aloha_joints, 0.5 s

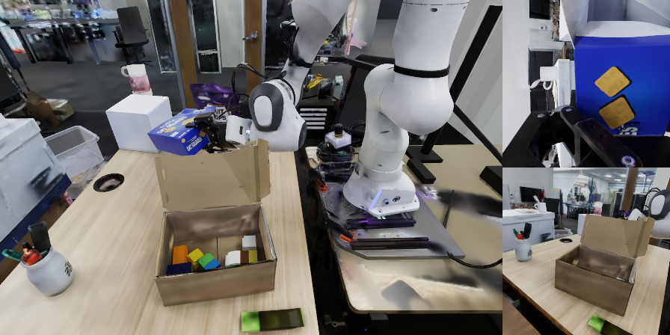R joints 4 1 -4 -155 -152 123 76, 546 -84 148, 89 -39 -23, -25 1 -97, 71. Camera 370 591 537, 0 -80 -60, -100 0 0
[0.069, 0.025, -0.070, -2.709, -2.660, 2.154, 1.332, 0.81]

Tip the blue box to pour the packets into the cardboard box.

[0.105, -0.369, 0.036, -2.710, -2.252, 2.384, 0.947, 0.81]
